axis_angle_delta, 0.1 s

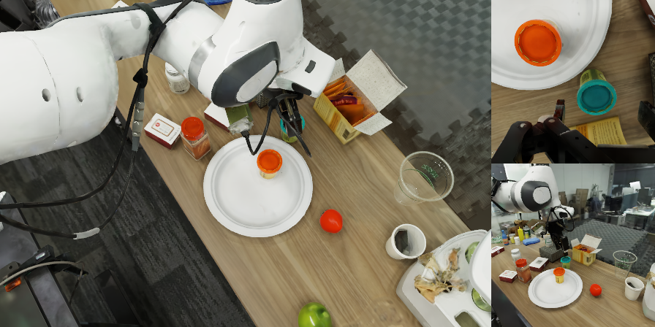R 751 85 104, 15 -7 -99, 31 95 -2, 70. Camera 468 -210 833, 20 32 -93, 84 -54 0

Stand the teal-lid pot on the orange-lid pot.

position: 1.1 -0.1 -0.9; rotation: 0.56 -0.83 0.02 1.2; gripper: 7.0
